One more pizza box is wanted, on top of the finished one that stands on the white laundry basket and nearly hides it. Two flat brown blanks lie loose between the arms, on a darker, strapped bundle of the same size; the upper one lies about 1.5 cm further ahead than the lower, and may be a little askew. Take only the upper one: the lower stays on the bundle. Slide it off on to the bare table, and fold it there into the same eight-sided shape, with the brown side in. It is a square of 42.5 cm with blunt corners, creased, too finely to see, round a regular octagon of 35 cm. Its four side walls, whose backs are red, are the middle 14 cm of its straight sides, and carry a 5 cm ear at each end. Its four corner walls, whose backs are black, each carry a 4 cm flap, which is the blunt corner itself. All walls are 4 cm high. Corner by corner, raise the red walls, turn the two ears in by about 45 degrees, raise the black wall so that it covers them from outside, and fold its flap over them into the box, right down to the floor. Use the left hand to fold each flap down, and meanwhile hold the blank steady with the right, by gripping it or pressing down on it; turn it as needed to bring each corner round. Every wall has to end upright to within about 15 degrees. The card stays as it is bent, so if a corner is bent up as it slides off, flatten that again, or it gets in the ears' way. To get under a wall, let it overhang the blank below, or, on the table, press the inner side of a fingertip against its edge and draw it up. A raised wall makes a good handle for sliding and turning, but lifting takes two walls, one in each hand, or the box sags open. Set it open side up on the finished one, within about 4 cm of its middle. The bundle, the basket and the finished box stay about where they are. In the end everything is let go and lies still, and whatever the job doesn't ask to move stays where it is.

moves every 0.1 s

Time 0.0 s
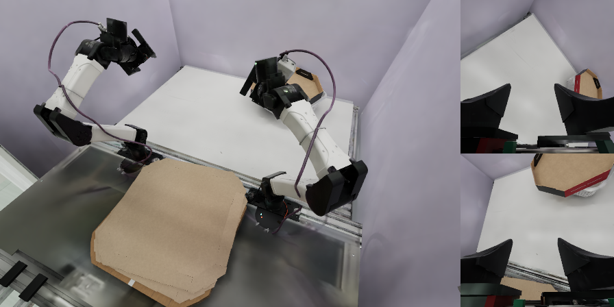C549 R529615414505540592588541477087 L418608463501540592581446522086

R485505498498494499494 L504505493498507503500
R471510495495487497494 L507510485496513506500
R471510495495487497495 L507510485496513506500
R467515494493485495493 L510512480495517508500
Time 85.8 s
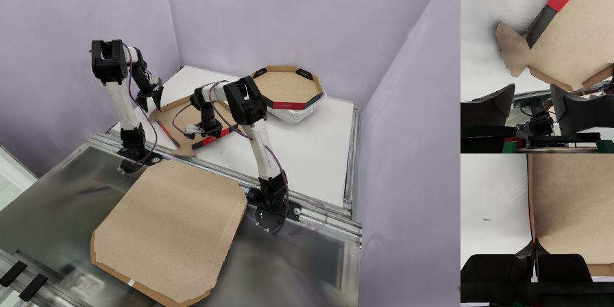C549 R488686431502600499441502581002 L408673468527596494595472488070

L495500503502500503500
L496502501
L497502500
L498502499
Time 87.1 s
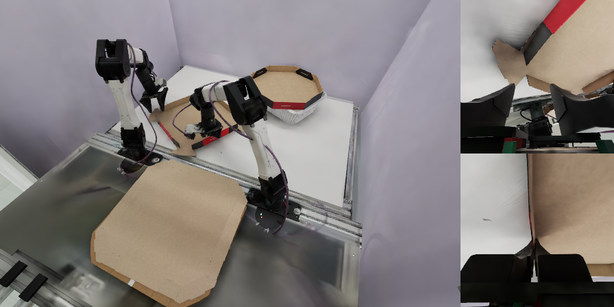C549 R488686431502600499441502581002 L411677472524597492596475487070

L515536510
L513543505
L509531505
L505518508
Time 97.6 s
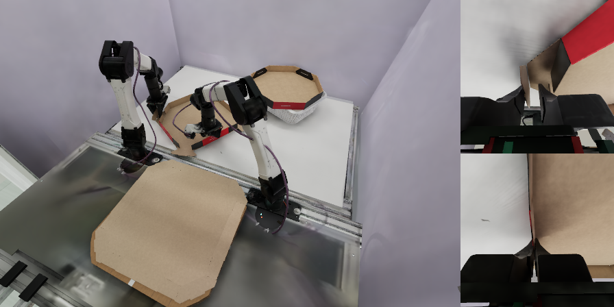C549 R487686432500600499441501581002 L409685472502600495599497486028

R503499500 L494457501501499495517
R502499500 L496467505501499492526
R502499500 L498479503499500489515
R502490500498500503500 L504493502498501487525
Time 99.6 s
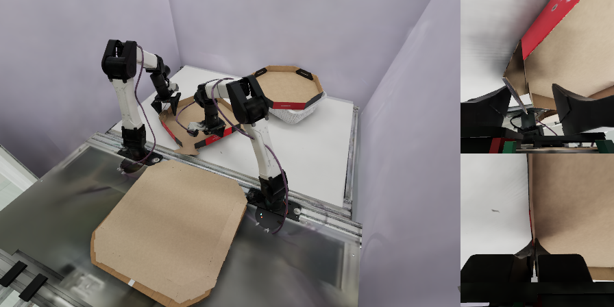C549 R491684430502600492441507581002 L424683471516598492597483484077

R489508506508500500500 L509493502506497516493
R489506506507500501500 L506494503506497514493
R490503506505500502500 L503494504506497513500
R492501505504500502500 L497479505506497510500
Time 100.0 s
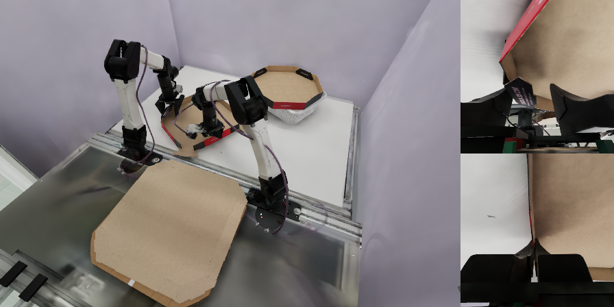C549 R490686430502600496441505581002 L427684470504600493599495484070

R493500505504500501500 L493466505505497507500
R494500504503500501500 L492460505505498504500
R496501503 L492459503505498503489
R497500502 L491464500504498503489
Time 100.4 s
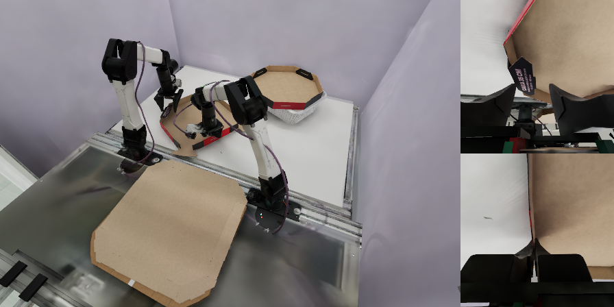C549 R488686431501600498441503580002 L426675471502600496599498485063

R498500501 L491469498502499503492
R500500500 L491477499502499503500
L488484502502499503488
L486490504503499503488
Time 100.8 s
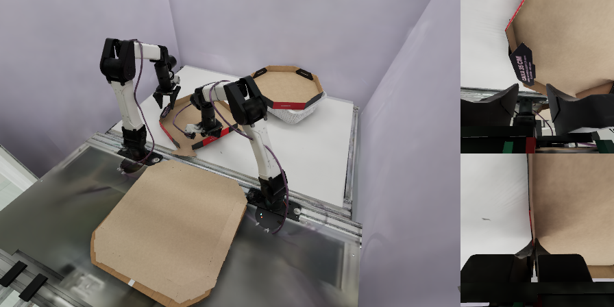C549 R488686432501600499441502580002 L425671470501600495599498486051

L485492506503499503491
L486493508504500503500
L486494507504501502500
L486495507504501502500
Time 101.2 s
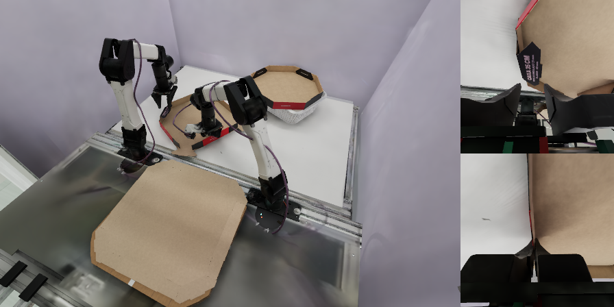C549 R488686432501600499441502581002 L422671470501600494599498487047

L487495507504501502500
L490495505504501502500
L493495504504502503500
L495495504504502503500
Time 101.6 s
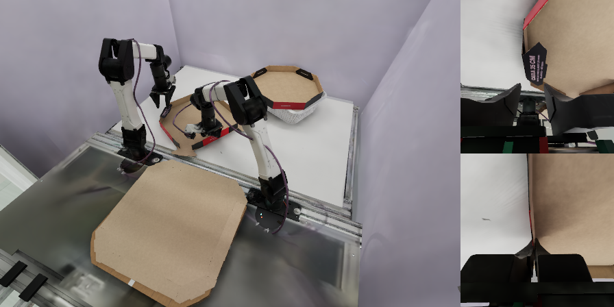C549 R488686432501600499441502581002 L420671471501600495599498487047

L495495504504501503500
L495495504504501502500
L495495504504501502500
L496496504503501502500
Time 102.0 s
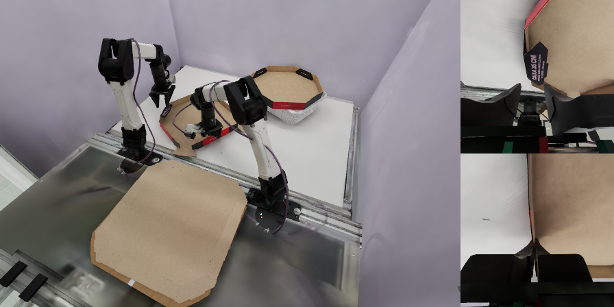C549 R488686432501600499441502581002 L419670471500600496599499486047

L497497503
L498499502
L499500502
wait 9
L500510503
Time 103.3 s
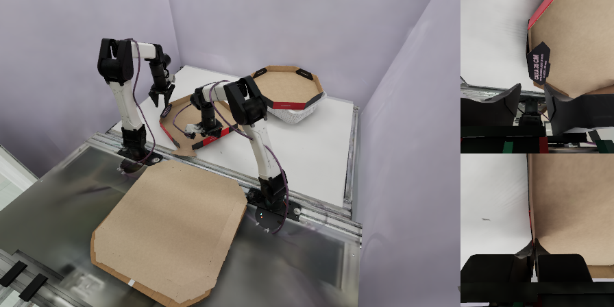C549 R488686432501600499441502581002 L419670471499600497599500486047

L499520505
L499527504
L499532499
L500531497
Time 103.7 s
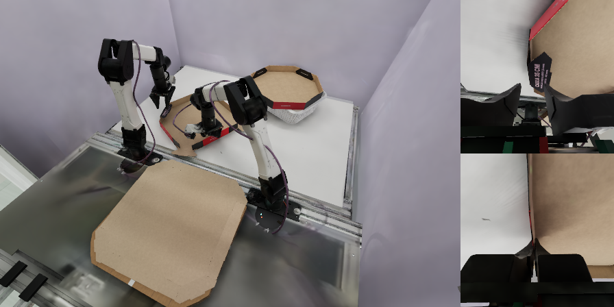C549 R488686432501600499441502581002 L419674473500600500599500486047

L501527497
L500524498
L500523496
L499523495497500501493
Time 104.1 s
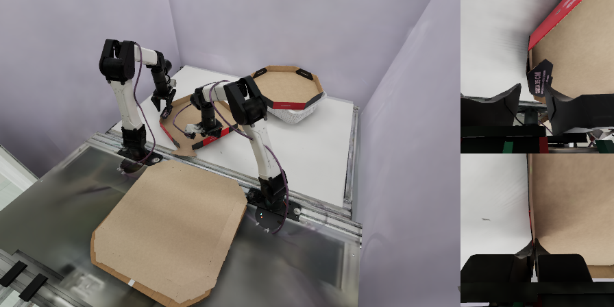C549 R488686432501600499441502581002 L419678474500600501599500486047

L498523495497500501493
L497521495497500501489
L495520495497500501494
L494519495497500501488
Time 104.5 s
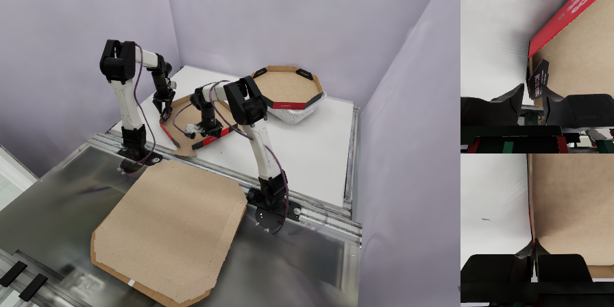C549 R488686432501600499441502581002 L418682474500600501599500486034

L494520494496500501492
L498518493496500501486
L500517493496501501491
L501514492496501501476
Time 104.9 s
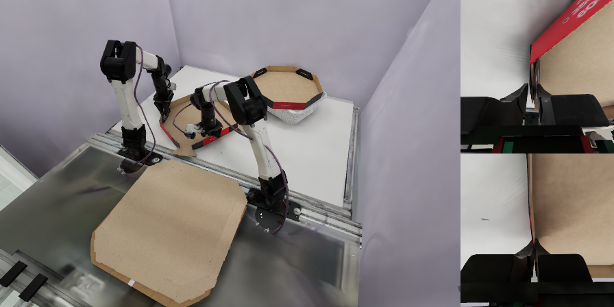C549 R488686432501600499441501581002 L418684474500600501599500487020

L501512492496501501481
L499512492496500502489
R501500498 L498512492496500502500
R501500498 L497512492496500502500
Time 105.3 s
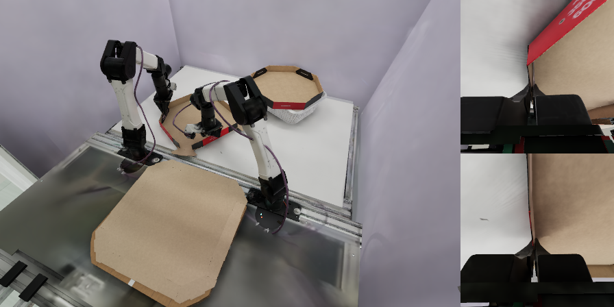C549 R488686432501600500441501580002 L419684474501600502599499486006

R501500498 L498512492496500502500
R501500498499500500530 L498511492496500502496
R501500498499500500530 L497511492496500502496
R500500498499500500525 L498511492496500502496
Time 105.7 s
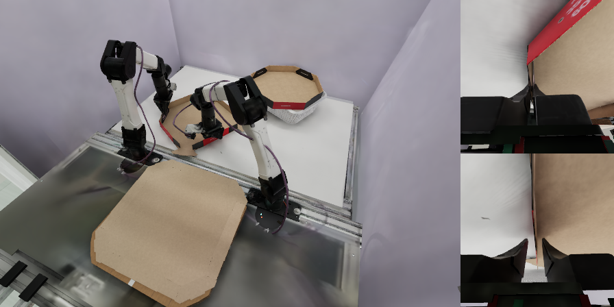C549 R488686432502600499441502581030 L418684474501600502599499486006

R498501499 L498511492496500502496
R497501500 L498511492496500502496
R497501501 L498511492496500502496
R497501501 L498511492496500502496
R497490501500500501521 L498510492496500502496
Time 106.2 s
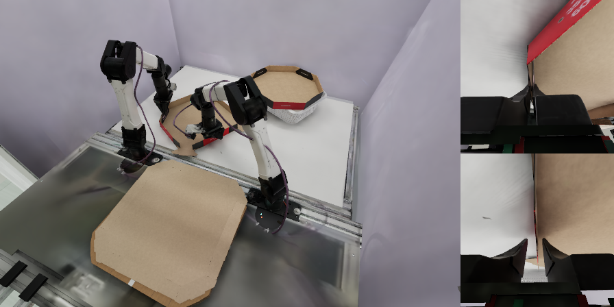C549 R489686432503600499441502581033 L418684474501600502599499486006

R498480501500500501521 L498510492496500502496
R498467501501500501515 L497505491496500502496
R496454504 L497498489496500502496
R496458503502499503500 L498498495496508502496
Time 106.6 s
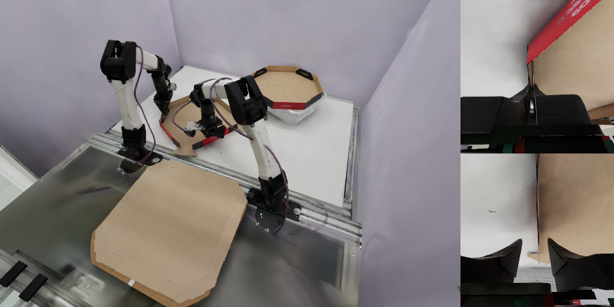C549 R489680431504600498441504581051 L418684474501600502599499486006

R499466501502499503500 L500498501496516502496
R502477498 L503498512496524502496
R501484497 L507498523497529502496
R500486498501498502506 L513498528497531501496
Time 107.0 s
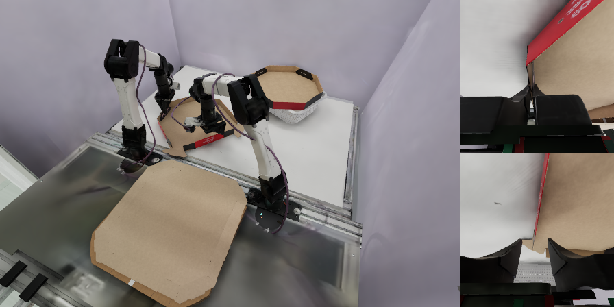C549 R489675431503600498441503581051 L418684479499600500595501469006

R500486498501498502506 L517498530498532501496
R500487499501498502505 L520498529498532500496
R499489499501498502500 L522497528498532500496
R498491500501498502500 L525498527498532500496
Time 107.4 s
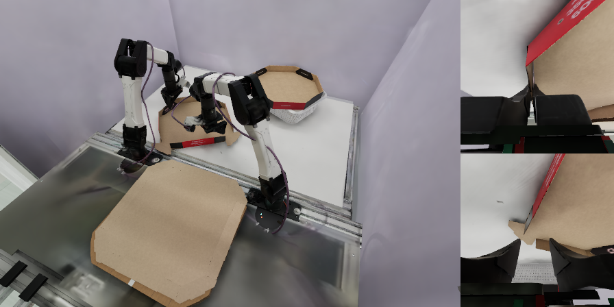C549 R489674430503600498441503581056 L423684490498600500583502444006

R498492500501498502500 L526497525498532500496
R498492500501498502500 L529498522497532499496
R498492500501498502500 L530498520497532499496
R498493500501498502500 L532498518496532500496
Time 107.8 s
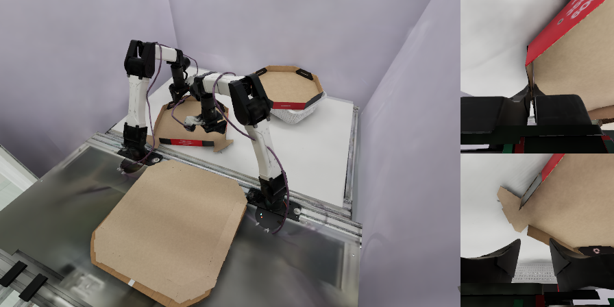C549 R489673430503600499440503580056 L430684500498600501563503423006

R498494500 L535498516496532499496
R498497500 L537498512496532499496
L538498509496532499496
L539498505495532499496
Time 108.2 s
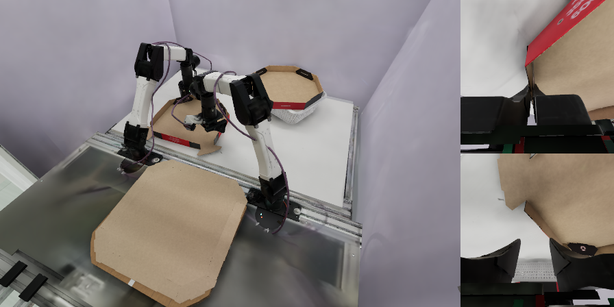C549 R489672430502600499439502579056 L440684507498600503539503408006

L540498504495531500496
L541498500495531500496
L541498497494531500496
R499503501 L538498493494530500496
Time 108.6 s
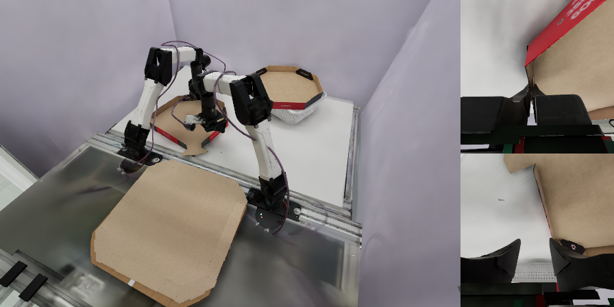C549 R489672430501600499439502579056 L452684511498600503512504401006

R499506501 L534499491494527500496
R499507501 L528499489494523500496
R500507501 L519498489494516500496
R500509501 L517500488494510500496
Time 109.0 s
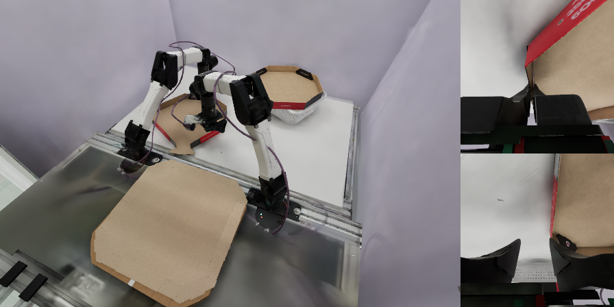C549 R489672430501600499439501579056 L459684512498600504493504400006

R500510501 L515501487494506499496
R500511500 L515501487494504499496
R500511500 L516502486495503499496
R501511499 L517503486495503499496
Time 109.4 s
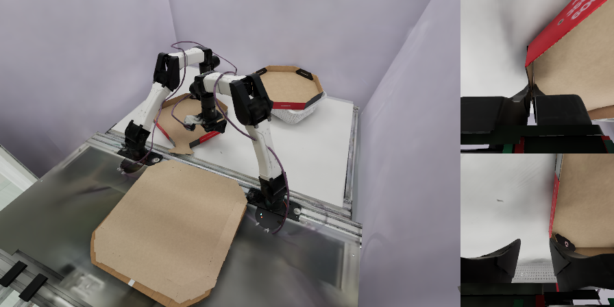C549 R489673430501600499439501579056 L461684512497600503489503401006

R501511499 L517504485494502499496
R501511499 L518504486494502499496
R501510500 L515504486494501499496
R500509500 L511504485494501499496
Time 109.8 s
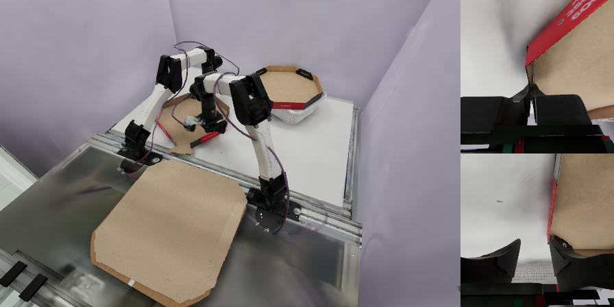C549 R489673430501600499439501579056 L464684513497600503488503401006

R500509500 L509504485494500499496
R500509499 L508504485494500499496
R501509499 L508504485494500499496
R501508499 L509504485495500499496
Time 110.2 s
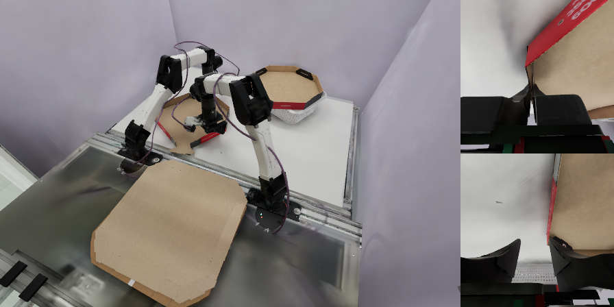C549 R489674430501600500439501579056 L464684512497600503488503401006

R501506500 L509504486495500499496
R500504500 L507504488495500499496
R500504500 L504504491496500499496
R500503499 L500504495497500499496
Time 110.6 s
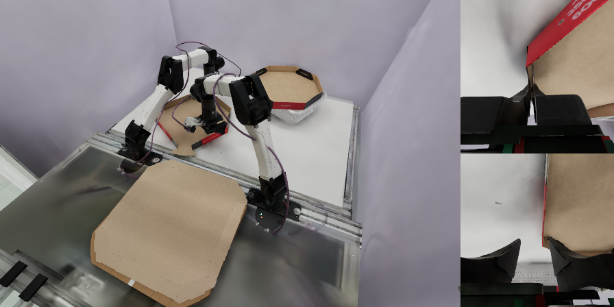C549 R489675430501600500439501579056 L467684510498600501487501401006

R501503499 L499504496
R501503499 L499504496
R501503499 L499504496
R501502500 L499504497
L499503496
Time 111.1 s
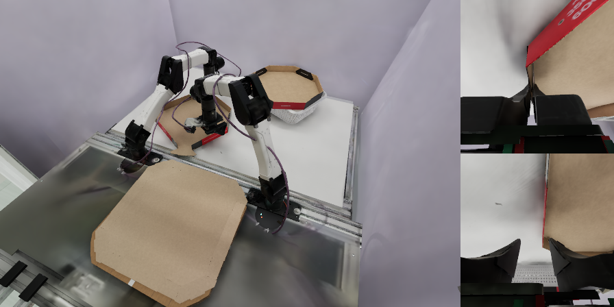C549 R489676430501600499439502579056 L467684510498600501487501401006

L499503497
L499503497
L499503497
L499503497
L499503497
R496499503 L499503496498499499519
R492499505 L499503497498499499519
R488498508 L499503497498499499533
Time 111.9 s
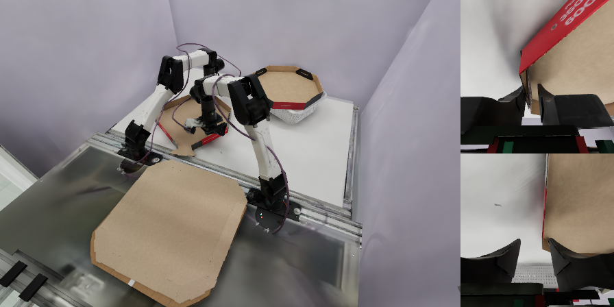C549 R489677430502600498439502579056 L467686508498600497488497401023

R486495510 L499496505502500500518
R489492508 L494484508504500501522
R493492503 L490475508504500501511
R496503500 L479466506504500501508
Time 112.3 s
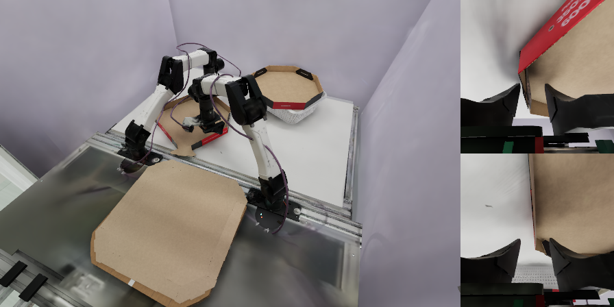C549 R487677433501600499439502579056 L467686507499600495488495401050

R497515499 L468461503504501501500
R496519499 L466462502504501501500
R497525498 L465457500505493499500
R496524500 L469457499506485497500
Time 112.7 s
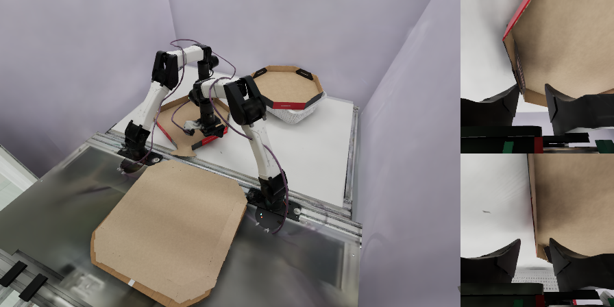C549 R487683433502600498439503579056 L458680504497600492491492401050

R495517501502501501485 L468466491503479497500
R495510501502501501485 L467473488502474496500
R495503501502501501472 L467478488503472496506
R496500500501501501482 L468481489504470495506
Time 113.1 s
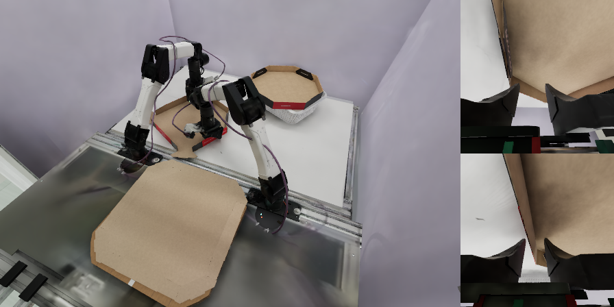C549 R487686433502600499440502580038 L449676498499599487511487401052

R497500499501501500476 L469483491505470495506
R497500498500500500487 L471484492505470495500
R497500498500500500479 L471486493505470495500
R499500499500500500486 L471487492505470495500
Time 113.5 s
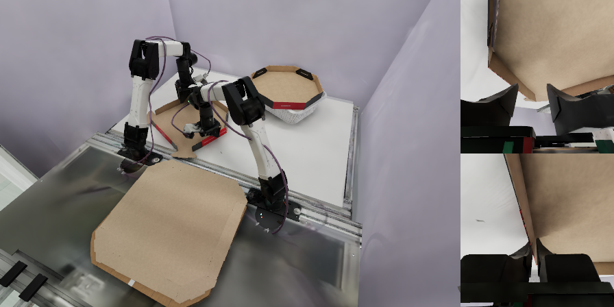C549 R486686433501600499440501580005 L438674490505599485542484410057

R500500500500500500494 L470487491504470495500
L470487491504471495500
L470487492504471496506
L470489491504471496506
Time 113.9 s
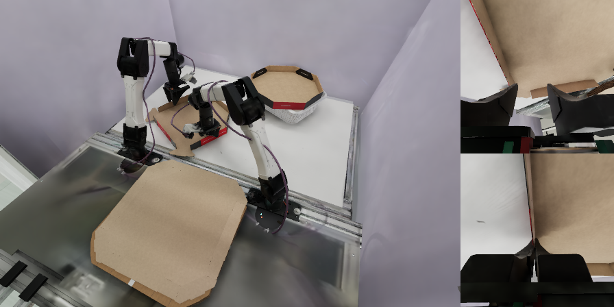C549 R485686433501600499440501580002 L428673484511598484565480427061

L470490490504471497506
L469490490504471497500
R501499500 L469490490504471497500
R501498500 L469491490504471497500
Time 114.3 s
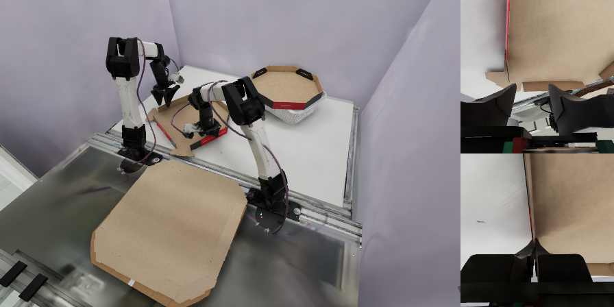C549 R485686433501600499440501580002 L419673477518597485583477449064

R501498500 L479492496504480498500
R501498500 L481494496504482499500
R501498500 L483496497504484499500
R501498500 L482497493503483499500
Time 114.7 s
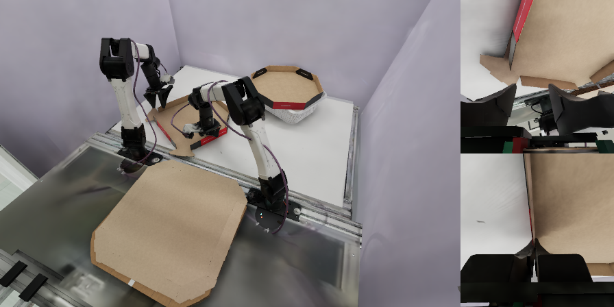C549 R485686433501600499440501580002 L414673473522597486591475466064

L484495498505487499500
L486495501506489500506
L490497501506491500506
L490498500505491500505
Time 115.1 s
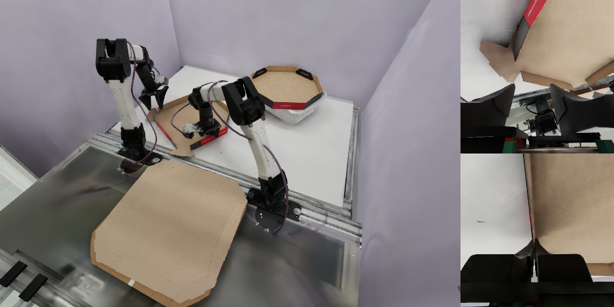C549 R485686433501600499440501580002 L411673470524596488594473477070

L489498500505491500500
L488497501505491501500
L489497501505492501500
L489497501505492501500
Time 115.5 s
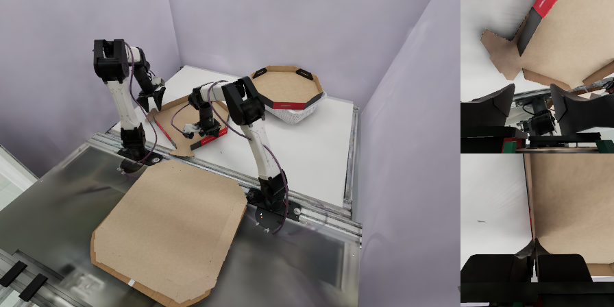C549 R486686433501600499440502580002 L409674468526596489595473485070

L491497503505494501500
L492496504505496501500
L494496506506498501500
L495496506506499501500
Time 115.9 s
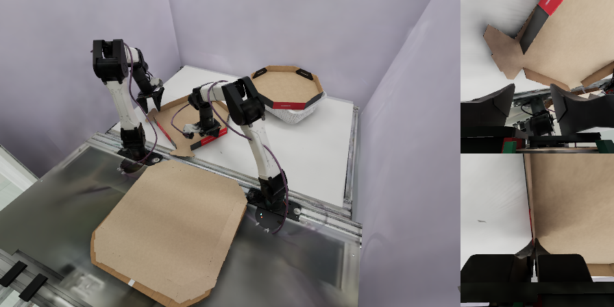C549 R486686433501600499440502580002 L408674467527596489595472488070

L494496506506499502500
R499498501 L494495506506499502500
L495495505505499502500
L496497504503499502500
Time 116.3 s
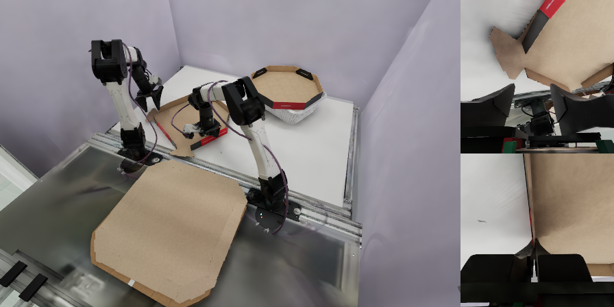C549 R486686433501600499440502580002 L407673469526596494596473488070

R500499501 L497500502
R499499501 L497502500
R499499501 L498502500
L498502499
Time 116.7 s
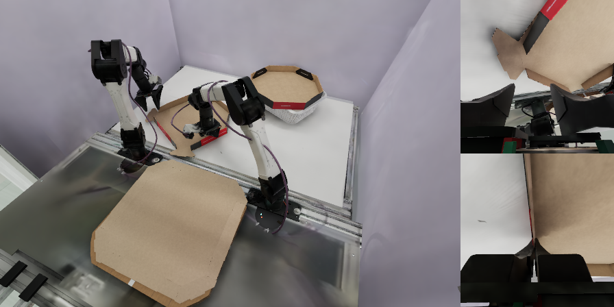C549 R486686433501600499440502580002 L407673469526596495596474488070

R500499502 L498502499
R500499502 L499502499
hold
hold
